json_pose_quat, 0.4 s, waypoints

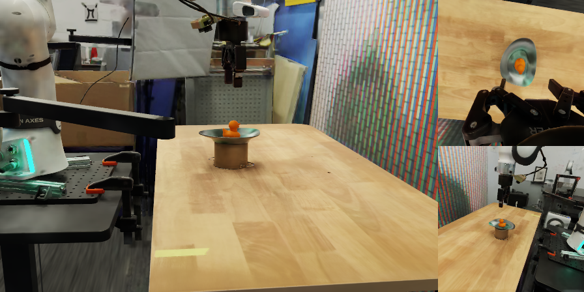R 472 133 215, 0 0 -100, -19 98 0, 83. Camera 384 -1047 339, 4 97 -23, 100 -4 1
{"arm": {"position": [0.472, 0.133, 0.215], "rotation": [0.002, -0.098, 0.995, -0.001], "gripper": 0.083}}

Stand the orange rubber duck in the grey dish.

{"done": true}
